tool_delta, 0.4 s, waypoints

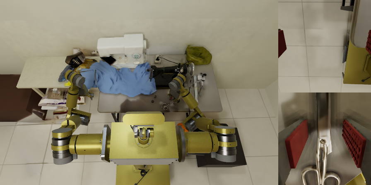R 268 1320 606, 0 100 -1, 65 -1 -76, 41. L -432 1215 574, 0 100 0, 100 0 4, 83. Camera 1335, -1 89 46, 100 1 0

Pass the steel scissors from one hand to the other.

R500499500500500500459 L499499502500500500500
